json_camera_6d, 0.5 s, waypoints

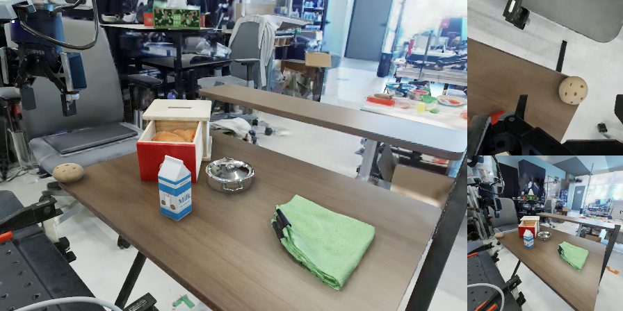R -318 -73 542, -5 94 34, -94 -16 30, 88. Camera 321, 4 -91 -41
{"arm": {"position": [-0.318, -0.073, 0.542], "rotation": [-0.333, 0.302, -0.893, -0.941, -0.158, 0.298], "gripper": 0.088}}

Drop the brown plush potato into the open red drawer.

{"arm": {"position": [-0.347, -0.021, 0.615], "rotation": [-0.200, 0.391, -0.898, -0.979, -0.118, 0.167], "gripper": 0.088}}
